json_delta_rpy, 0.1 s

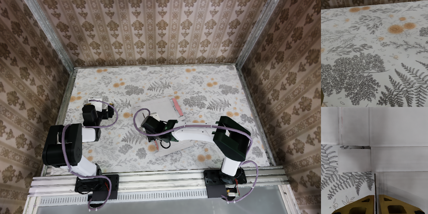R 229 40 59, 41 28 -87, 32 -93 -15, 1. L 393 321 84, 91 2 -41, -1 -100 -6, 93. Camera -146 25 935, 52 -3 -86, -5 -100 1

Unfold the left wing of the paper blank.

{"right": {"position": {"x": -0.4, "y": 0.3, "z": -0.9}, "rotation": {"roll": 0.2, "pitch": 0.1, "yaw": 0.1}, "grip": 0.00}}
